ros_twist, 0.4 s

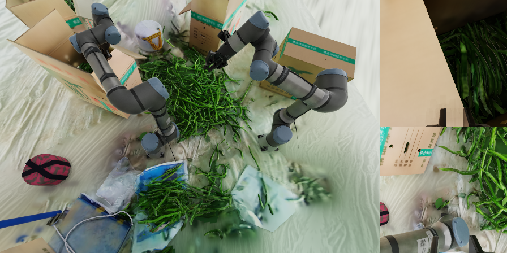R 293 83 557, -6 61 -79, 8 -78 -62, 33. L 516 721 421, -10 36 -93, 76 63 16, 21. Camera -295 231 1208, 37 -5 -93, -6 -100 3

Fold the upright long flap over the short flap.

right_twist: {linear: {x: 0.000, y: 0.000, z: 0.000}, angular: {x: 0.00, y: 0.00, z: 0.00}}
right_gripper: {position: 0.033}
left_twist: {linear: {x: 0.000, y: 0.000, z: -0.024}, angular: {x: 0.00, y: 0.00, z: 0.00}}
left_gripper: {position: 0.020}
